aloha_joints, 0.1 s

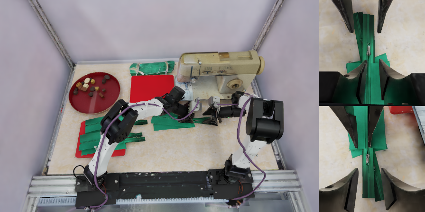R joints -13 101 51 -45 -65 -97, 290 -230 48, 16 90 -41, 98 -18 1, 41. L joints -49 129 90 -8 40 36, 289 -167 37, -14 -82 -55, -98 18 -1, 22. Camera -168 6 954, 51 0 -86, -4 -100 -2
[-0.861, 2.256, 1.577, -0.135, 0.696, 0.628, 0.24, -0.226, 1.769, 0.895, -0.780, -1.137, -1.694, 0.46]

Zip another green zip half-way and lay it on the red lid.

[-0.893, 2.262, 1.555, -0.014, 0.630, 0.646, 0.25, -0.207, 1.809, 0.865, -0.731, -1.176, -1.698, 0.48]
